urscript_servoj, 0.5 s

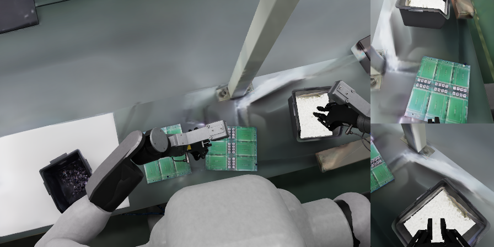R joints -61 41 49 -122 17 29 58, 246 -373 102, 43 37 -82, 65 -76 0, 13. L joints -13 34 51 -121 12 51 -57, 240 -43 61, 0 -58 -81, -100 1 0, 4. Camera 113 54 1093, 19 -5 -98, -24 -97 0
servoj([-1.0636, 0.7183, 0.8630, -2.1227, 0.2918, 0.5074, 1.0180]) # right
rq_move(209) # right
servoj([-0.2294, 0.5886, 0.8878, -2.1160, 0.2014, 0.8930, -0.9994]) # left
rq_move(242) # left

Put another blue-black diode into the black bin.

servoj([-1.0344, 0.8225, 0.7070, -2.2467, 0.2591, 0.5070, 0.9875]) # right
servoj([0.2452, 0.9379, 0.3540, -2.2786, -0.1221, 0.5917, -0.8758]) # left
rq_move(255) # left
